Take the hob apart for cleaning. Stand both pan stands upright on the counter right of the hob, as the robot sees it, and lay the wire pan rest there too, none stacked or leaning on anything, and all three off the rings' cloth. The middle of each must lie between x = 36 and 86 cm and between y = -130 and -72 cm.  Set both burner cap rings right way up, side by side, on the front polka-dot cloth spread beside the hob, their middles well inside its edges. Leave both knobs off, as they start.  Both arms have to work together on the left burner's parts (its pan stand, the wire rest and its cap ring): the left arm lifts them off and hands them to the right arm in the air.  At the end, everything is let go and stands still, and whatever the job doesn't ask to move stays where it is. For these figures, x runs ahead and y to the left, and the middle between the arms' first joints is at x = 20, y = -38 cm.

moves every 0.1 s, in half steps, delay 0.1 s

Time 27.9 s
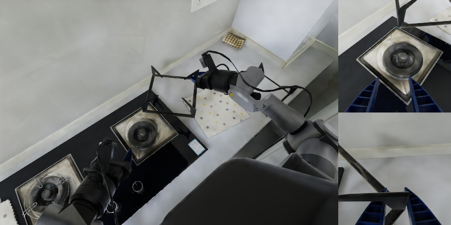C560 R533665401453554569583500556027e610633304 L455655303512557582599498487045e431646191

R568504532500520500490 L437510473498480500500
R568506530500520500490 L439512473496480499500
R568506530500520498490 L439510471496478499500
R568506530498520498490 L440510467496478499500
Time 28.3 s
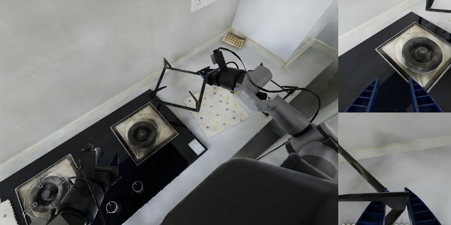C560 R546665408463554575590500544027e611634302 L443657298500558582600498502045e430645184

R566506530498520500490 L442512466496480499500
R568504530500520500490e495512493 L443512464496480499500e498486457
R568506530500522500490e493514495 L445512462496478499500e500484458
R566506530500522500490 L445512460498478502500
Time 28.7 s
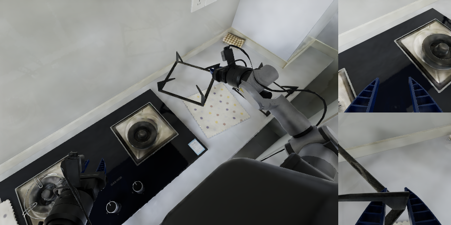C560 R558667413473554579595500532027e611635301 L433658293490559580599497515045e431643178

R564502531500520500490 L448514456498478502500
R566504532500522500490 L450514454496478499500
R566502532500522500490 L450514454496480499500
R563504529500522500490 L450512453496480499500
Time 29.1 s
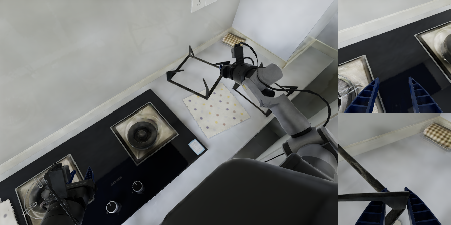C560 R571668419485554583598500518027e609636301 L423660285478560577596498529045e432642171

R564502531502522498490 L452514451496478499500e506482460
R564504531500522500490 L456514451496478499500e506482460
R564504531500524500490 L459514450496482501500
R562502531500524500490 L462512452496482501500
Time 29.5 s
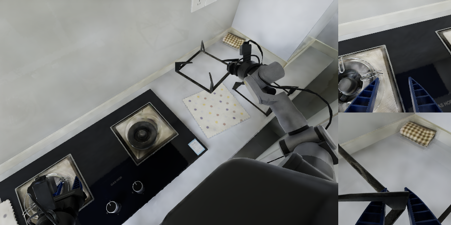C560 R585669425499554584600500501027e607636304 L414662276468562572591498542045e434640165

R556504530500522500490 L466512455496482499500
R553502528502520500490 L473510460498486500500
R547502525502518500490 L475510462498486500500
R541502524500516500490 L479510465498488500500e506484475
